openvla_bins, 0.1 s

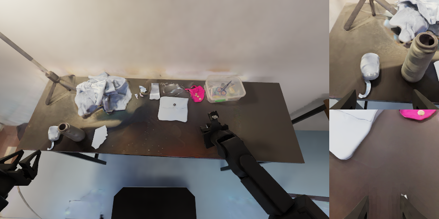R 170 75 649, -26 -29 92, 93 -34 16, 30. L -445 145 503, 1 -57 82, 100 -1 -1, 55. Camera 659, -2 -43 -90

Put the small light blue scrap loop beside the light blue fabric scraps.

129 129 130 128 128 128 82 128 128 128 128 128 128 142
